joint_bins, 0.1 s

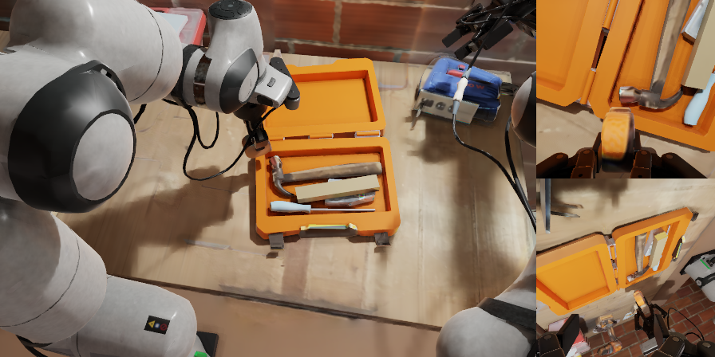R joints -12 54 -3 -49 45 67 83, 651 -233 247, -38 72 -58, -90 -14 41, 79. L joints -5 0 -8 -142 -1 142 49, 462 166 131, 1 -2 -100, -88 -47 0, 32. Camera -107 -6 915, 51 14 -85, 15 -99 -8

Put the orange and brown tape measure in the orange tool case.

128 128 128 128 128 128 128 228 125 131 126 132 130 127 128 1
